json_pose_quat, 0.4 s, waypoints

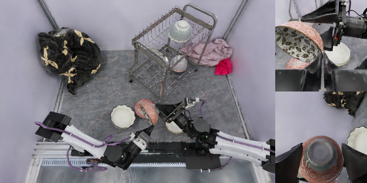R 143 -62 259, 74 66 15, 21 -1 -98, 77. L 48 -29 258, 76 -64 10, -63 -77 -8, 2. Camera -170 9 954, 50 3 -87, 1 -100 -3
{"right": {"position": [0.143, -0.062, 0.259], "rotation": [0.666, -0.615, 0.221, -0.359], "gripper": 0.077}, "left": {"position": [0.048, -0.029, 0.258], "rotation": [0.223, 0.621, -0.255, 0.707], "gripper": 0.002}}

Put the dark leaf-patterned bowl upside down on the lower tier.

{"right": {"position": [0.145, -0.062, 0.262], "rotation": [0.666, -0.612, 0.213, -0.368], "gripper": 0.078}, "left": {"gripper": 0.000}}
